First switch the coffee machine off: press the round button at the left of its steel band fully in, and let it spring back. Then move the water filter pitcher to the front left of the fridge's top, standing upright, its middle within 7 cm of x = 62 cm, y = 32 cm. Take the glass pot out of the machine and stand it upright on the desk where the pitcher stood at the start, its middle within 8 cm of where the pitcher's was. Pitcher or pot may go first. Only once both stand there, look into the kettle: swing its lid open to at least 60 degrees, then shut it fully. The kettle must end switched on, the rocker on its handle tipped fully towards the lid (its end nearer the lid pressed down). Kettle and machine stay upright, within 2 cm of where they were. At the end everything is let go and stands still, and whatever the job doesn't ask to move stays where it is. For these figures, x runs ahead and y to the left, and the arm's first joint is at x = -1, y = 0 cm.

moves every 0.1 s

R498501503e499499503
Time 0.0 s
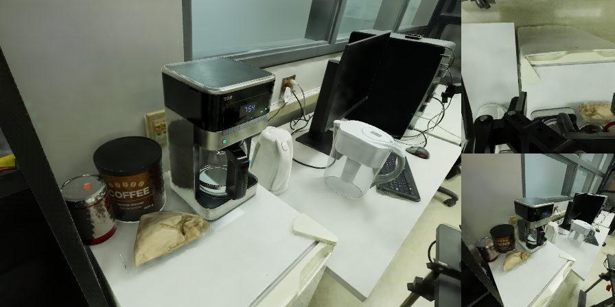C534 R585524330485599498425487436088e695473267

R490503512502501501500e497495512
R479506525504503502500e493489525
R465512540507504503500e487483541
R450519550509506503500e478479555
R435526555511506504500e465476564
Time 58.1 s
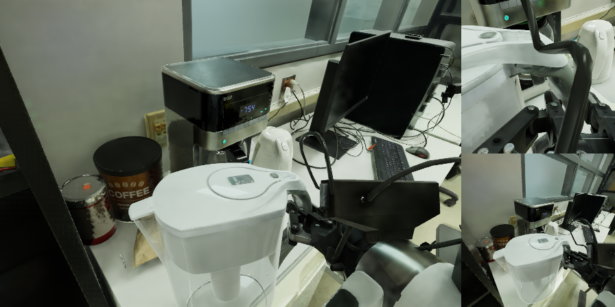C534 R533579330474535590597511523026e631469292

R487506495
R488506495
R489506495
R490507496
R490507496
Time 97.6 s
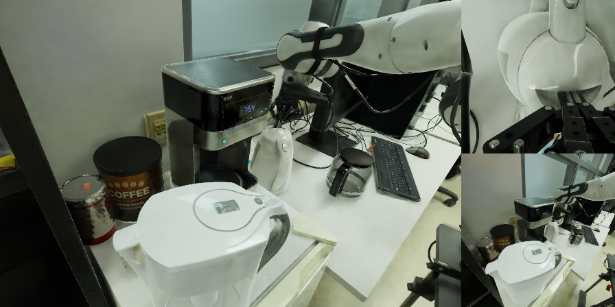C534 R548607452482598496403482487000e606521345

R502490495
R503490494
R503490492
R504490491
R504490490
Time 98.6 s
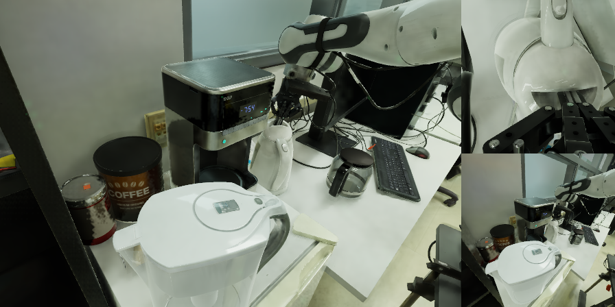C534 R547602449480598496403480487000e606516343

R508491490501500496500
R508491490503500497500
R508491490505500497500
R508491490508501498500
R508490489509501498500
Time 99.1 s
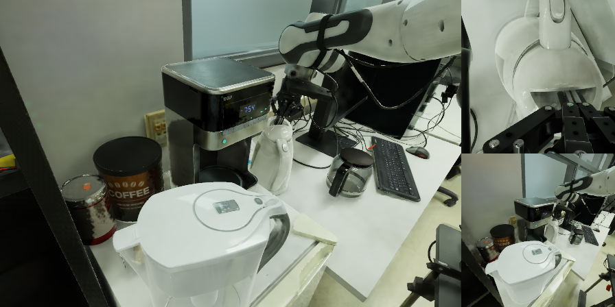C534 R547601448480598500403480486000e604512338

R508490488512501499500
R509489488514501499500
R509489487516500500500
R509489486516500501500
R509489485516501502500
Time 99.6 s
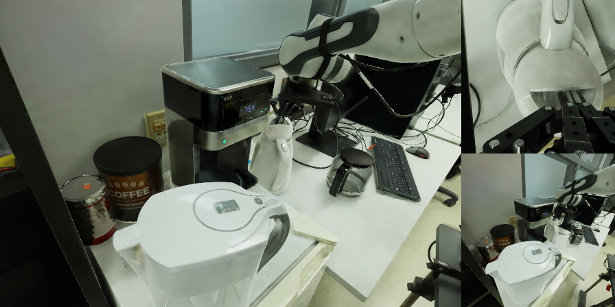C534 R547598447480596519403484482000e601505327

R509489486516501503500
R510489486516501503500
R509489487516501503500
R509491489511501502500
R508492491506500501500
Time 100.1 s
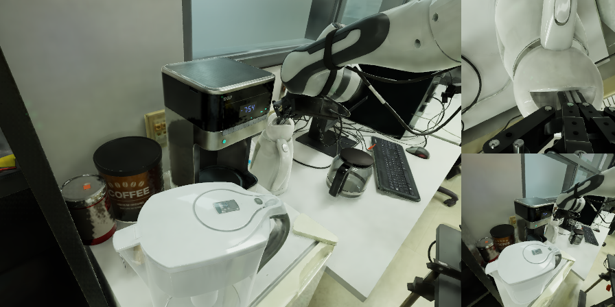C534 R547597444478590538403485480000e599500317

R508493494e506488493
R507494496
R506494497
R505494498
R503495498
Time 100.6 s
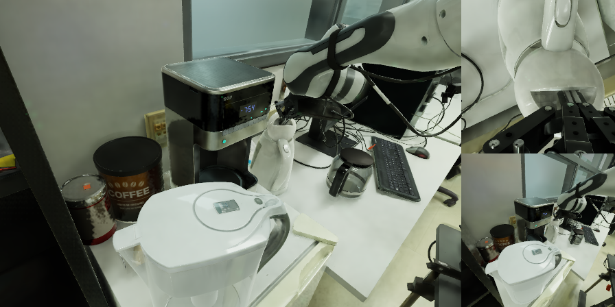C534 R549596443478590538403485480000e600498316

R502496499
R501497499
hold
hold
R500499502
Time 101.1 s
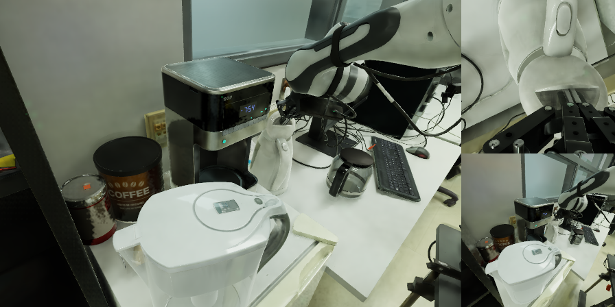C534 R549595442477590538403484479000e601497315

R500499502
R500499502
R500499502
R500499502
R500499502
R500499502
R499501505496501500500
R499502508492501499500
R498503510488501499500
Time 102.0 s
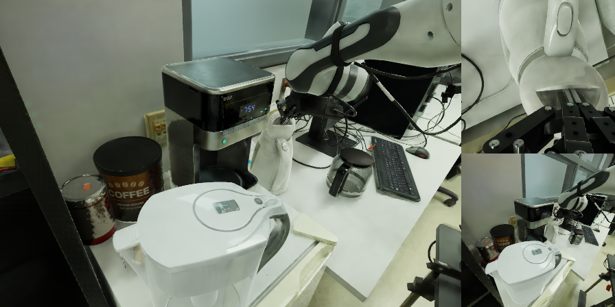C534 R550595442478591536403484479000e601497316

R497505513485501498500
R496506514484501498500
R495507515483502498500
R494508515483502497500
R494509515483502497500
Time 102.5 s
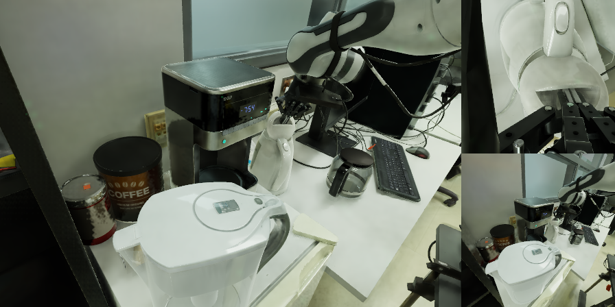C534 R550596444479596518403482482000e603501326

R494512517482502496500
R494515518480502495500
R494518520483501495500
R495520521487501496500
R494524520492501496500
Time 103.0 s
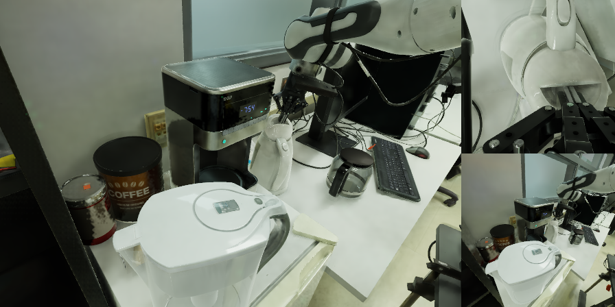C534 R550598449480598500403480486000e606510339

R492528516495501496500
R490530512497501496500
R490531508497500497500
R491520505498500497500
R493508503499500498500
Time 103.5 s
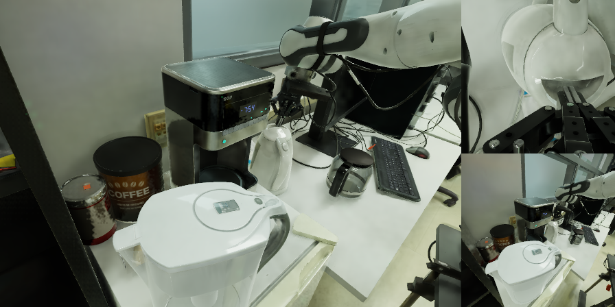C534 R549604455481598499403481486000e608519346

R494495497500501499500
R495486493501501499500
R498487483
R500491475
R502498474
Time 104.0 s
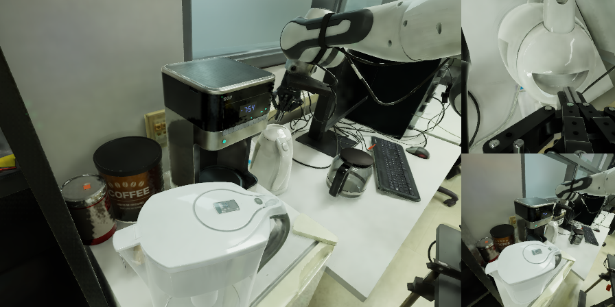C534 R548598453481598501403481486000e607516344

R503508477
R504515483
R505519487
R505517491
R503515493
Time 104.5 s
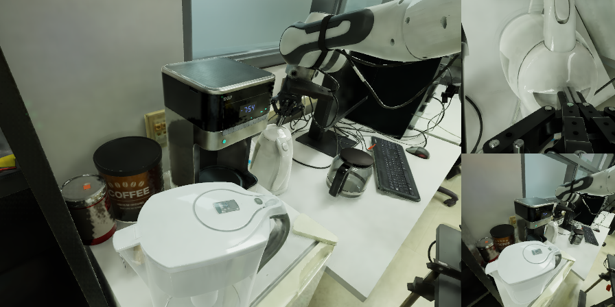C534 R549601449482598501402482487000e605512340

R501513494
R499514495
R498515495
R497515495e498502499
R496514496e498502499
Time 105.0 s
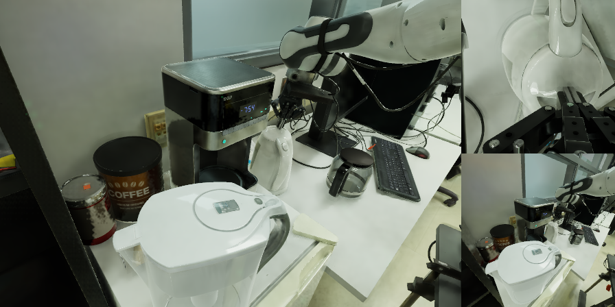C534 R549603449482598501402482487000e605512339

R497512496
R498509497
R499508497
R499508497
R499508497
R499508497
R499508497
R499508497
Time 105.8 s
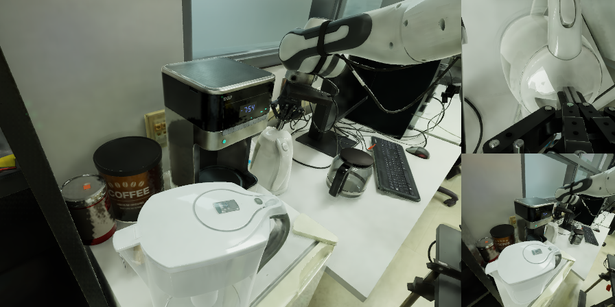C534 R549604449482598501402482487000e605512339

R499508497
R499508497
R499508497
R499508497
R499498496502500499500
R499488495504500499500
R501481487510500497500
R503475479516500496500
R506475468521501495500
